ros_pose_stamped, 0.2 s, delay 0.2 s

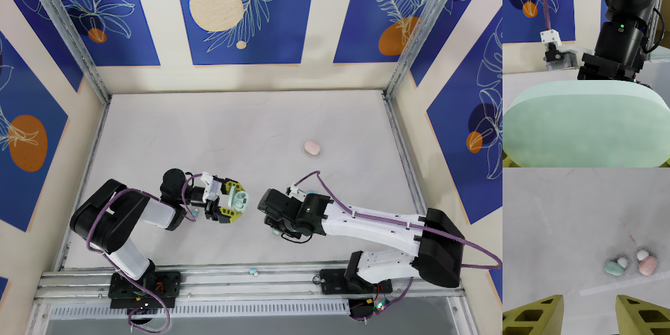R 155 -83 97, 34 20 -92, -34 -88 -32, 35. L 183 24 168, -18 -98 -1, -98 18 0, 58. Camera -179 -9 961, 52 0 -86, -2 -100 -1
right_pose: {position: {x: 0.1552, y: -0.0834, z: 0.0975}, orientation: {x: -0.958, y: 0.201, z: -0.149, w: 0.138}}
right_gripper: {position: 0.0349}
left_pose: {position: {x: 0.1831, y: 0.0236, z: 0.1676}, orientation: {x: 0.455, y: -0.545, z: 0.450, w: 0.542}}
left_gripper: {position: 0.0581}

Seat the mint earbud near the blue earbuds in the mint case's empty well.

right_pose: {position: {x: 0.1413, y: -0.0885, z: 0.0715}, orientation: {x: -0.919, y: 0.365, z: -0.066, w: 0.135}}
right_gripper: {position: 0.0359}
left_pose: {position: {x: 0.1830, y: 0.0237, z: 0.1675}, orientation: {x: 0.455, y: -0.545, z: 0.450, w: 0.542}}
left_gripper: {position: 0.0177}
